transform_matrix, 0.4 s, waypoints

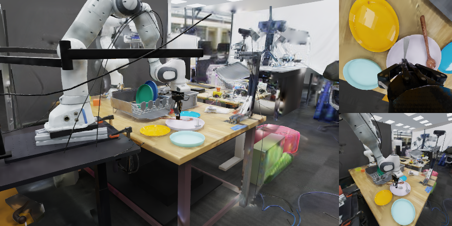R 549 -62 67, 3 1 -100, 77 64 3, 5. Camera -220 -1120 476, 53 80 -28, 83 -56 0
matrix: -0.640 0.767 0.029 0.549 0.768 0.641 0.006 -0.062 -0.014 0.026 -1.000 0.067; gripper: 0.005

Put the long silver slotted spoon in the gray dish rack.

matrix: -0.641 0.767 0.005 0.540 0.767 0.641 0.001 -0.064 -0.003 0.004 -1.000 0.076; gripper: 0.000
